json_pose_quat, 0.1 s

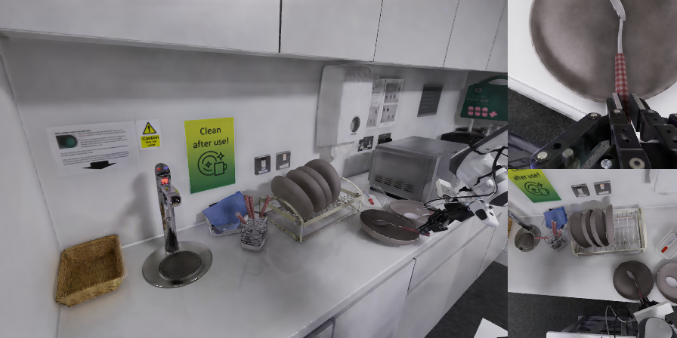R 382 -342 48, 56 21 -80, 35 -94 0, 14. Camera 142 627 555, 75 -58 -33, -61 -79 0
{"arm": {"position": [0.382, -0.342, 0.048], "rotation": [0.054, -0.934, -0.170, -0.310], "gripper": 0.014}}

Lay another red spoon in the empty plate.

{"arm": {"position": [0.382, -0.341, 0.050], "rotation": [0.055, -0.934, -0.170, -0.311], "gripper": 0.000}}
